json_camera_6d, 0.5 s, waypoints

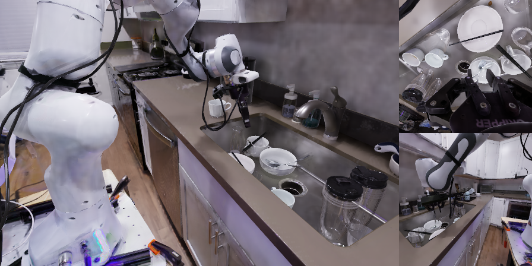R 195 -40 939, 29 91 31, 6 -34 94, 36. Camera 471, -2 -89 -46
{"arm": {"position": [0.195, -0.040, 0.939], "rotation": [-0.955, 0.256, 0.152, 0.059, -0.338, 0.939], "gripper": 0.036}}

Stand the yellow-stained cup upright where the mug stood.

{"arm": {"position": [0.260, 0.076, 0.860], "rotation": [-0.882, 0.120, 0.455, 0.405, -0.297, 0.865], "gripper": 0.036}}
